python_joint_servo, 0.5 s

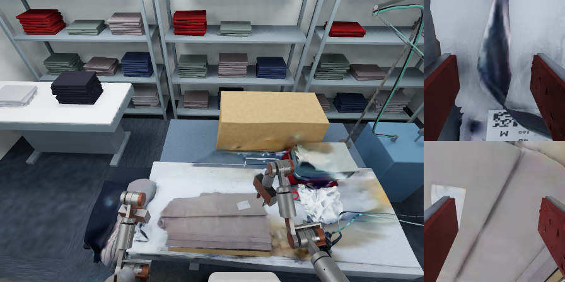R joints 155 -98 -94 -60 1 125 73, 564 -199 161, 0 1 -100, -89 -45 -1, 47. L joints -113 -84 95 -96 -9 118 5, 495 498 20, 0 -1 -100, -20 -98 1, 40. Camera -53 67 1291, 69 1 -72, 0 -100 -1
right.servo_j([2.710, -1.716, -1.646, -1.049, 0.014, 2.187, 1.277])
right.gripper.move(0.047)
left.servo_j([-1.975, -1.462, 1.658, -1.673, -0.159, 2.061, 0.088])
left.gripper.move(0.040)

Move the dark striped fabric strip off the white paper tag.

left.servo_j([-1.969, -1.462, 1.659, -1.666, -0.157, 2.047, 0.090])
left.gripper.move(0.038)
